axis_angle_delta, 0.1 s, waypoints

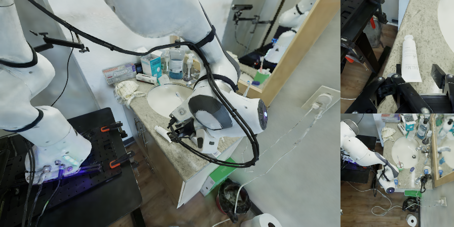R 404 -149 74, -25 65 -72, 93 36 0, 54. Camera 209 -441 518, 37 61 -70, 86 -50 1

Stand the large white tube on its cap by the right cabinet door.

position: -0.4 0.6 -0.8; rotation: -0.89 0.29 -0.35 0.6; gripper: 5.8
